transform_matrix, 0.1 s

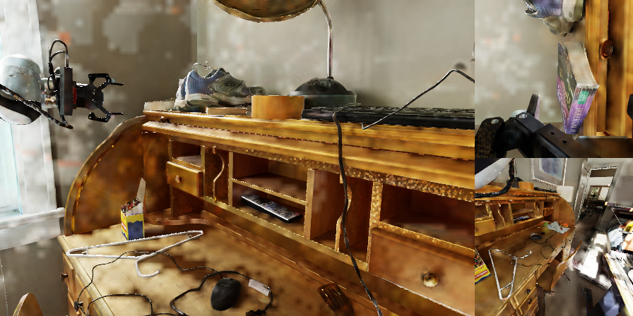R 819 274 457, 89 -45 -5, -5 2 -100, 85. Camera 232 -658 461, 77 61 -18, 62 -79 1
matrix: -0.454 -0.048 0.890 0.819 -0.891 0.021 -0.453 0.274 0.003 -0.999 -0.053 0.457; gripper: 0.085

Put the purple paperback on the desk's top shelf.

matrix: -0.438 -0.050 0.897 0.803 -0.899 0.019 -0.438 0.272 0.005 -0.999 -0.054 0.453
